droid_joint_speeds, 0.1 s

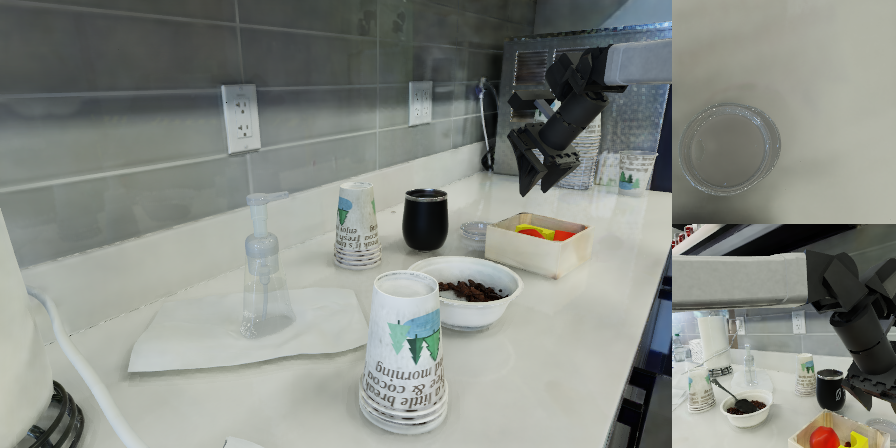R joints -31 128 127 -52 -12 -15, 478 -254 113, 62 -12 -78, -20 -98 0, 56. Camera 72 540 315, 76 -57 -31, -61 -79 -3

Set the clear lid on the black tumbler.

[0.04, 0.05, 0.02, 0.02, 0.02, 0.03, 0.27]
